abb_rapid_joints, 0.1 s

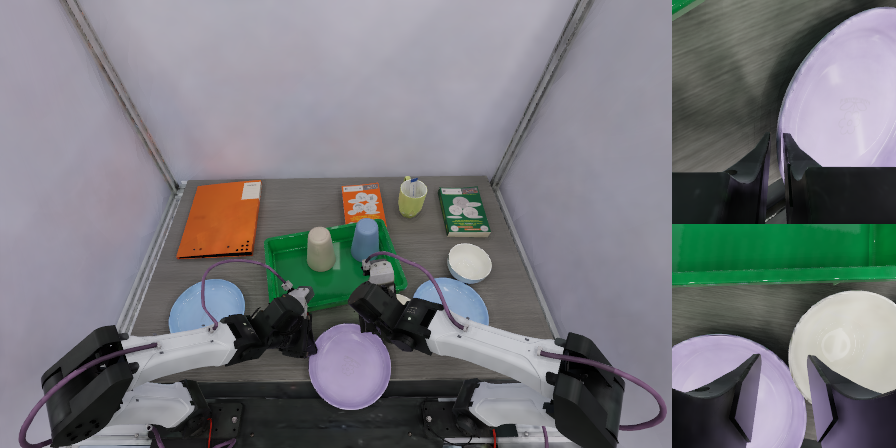R joints 55 71 45 -30 28 38, 212 -101 102, 66 14 -73, 18 -98 -2, 38. L joints -53 76 31 -8 2 -41, 154 49 35, 33 -52 -79, -30 -85 43, 6. Camera -126 -23 882, 62 1 -78, 0 -100 -2
T_ROB_R: MoveAbsJ [55.3,71.5,44.9,-30.0,27.9,37.5], vmax, fine, tool0;
T_ROB_R: g_MoveTo 37.7;
T_ROB_L: MoveAbsJ [-52.8,76.0,31.0,-7.6,2.5,-41.1], vmax, fine, tool0;
T_ROB_L: g_MoveTo 5.8;

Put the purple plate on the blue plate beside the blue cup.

T_ROB_R: g_MoveTo 37.3;
T_ROB_L: MoveAbsJ [-53.3,68.9,33.1,-15.2,2.5,-41.8], vmax, fine, tool0;
T_ROB_L: g_MoveTo 0.0;
